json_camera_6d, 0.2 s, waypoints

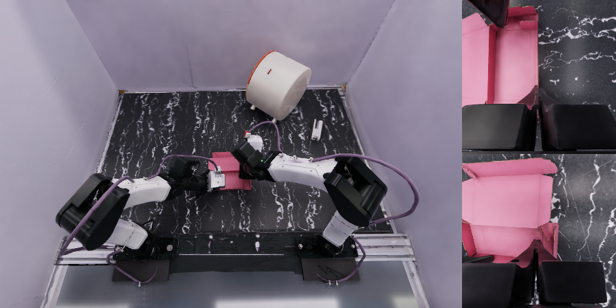R 50 70 900, -17 -5 98, 98 4 17, 0. L -52 135 882, 81 20 55, 5 92 -40, 1. Camera 856, 0 -51 -86
{"right": {"position": [0.050, 0.070, 0.900], "rotation": [0.048, -0.998, -0.045, 0.984, 0.039, 0.172], "gripper": 0.000}, "left": {"position": [-0.052, 0.135, 0.882], "rotation": [0.580, -0.347, -0.737, 0.046, 0.917, -0.396], "gripper": 0.001}}

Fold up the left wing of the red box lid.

{"right": {"position": [0.045, 0.057, 0.909], "rotation": [0.060, -0.995, -0.082, 0.984, 0.045, 0.175], "gripper": 0.000}, "left": {"position": [-0.052, 0.135, 0.882], "rotation": [0.579, -0.345, -0.738, 0.044, 0.918, -0.394], "gripper": 0.000}}
